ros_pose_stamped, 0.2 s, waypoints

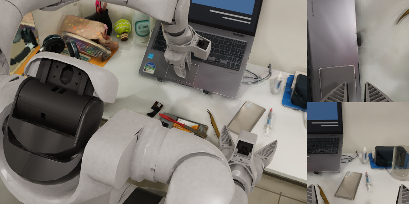R 360 -248 184, 94 3 -35, 2 -100 -1, 119. L 629 19 96, 35 -3 -94, -93 5 -35, 24. Camera -361 -288 1009, 64 27 -72, 39 -92 0
right_pose: {position: {x: 0.3598, y: -0.2481, z: 0.1841}, orientation: {x: -0.823, y: -0.008, z: -0.569, w: 0.010}}
right_gripper: {position: 0.1187}
left_pose: {position: {x: 0.6293, y: 0.0190, z: 0.0958}, orientation: {x: -0.676, y: 0.715, z: -0.133, w: 0.119}}
left_gripper: {position: 0.0238}

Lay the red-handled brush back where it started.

left_pose: {position: {x: 0.5649, y: -0.0058, z: 0.0995}, orientation: {x: -0.661, y: 0.742, z: -0.086, w: 0.065}}
left_gripper: {position: 0.0250}
